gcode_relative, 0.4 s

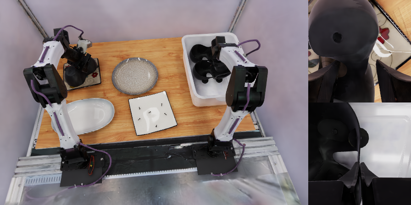R 372 -393 87, 15 -46 -88, -99 -1 -16, 4. L 500 339 79, 35 -24 -90, -60 -80 -2, 56. Camera -166 -18 847, 47 -3 -88, -8 -100 -1

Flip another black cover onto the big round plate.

T1 G91 G1 X-2.2 Y10.3 Z71.5 A4.6 B-4.4 C5.2 S0.0
T2 G91 G1 X-3.4 Y-4.2 Z63.6 A-6.6 B-6.1 C0.3 S55.8
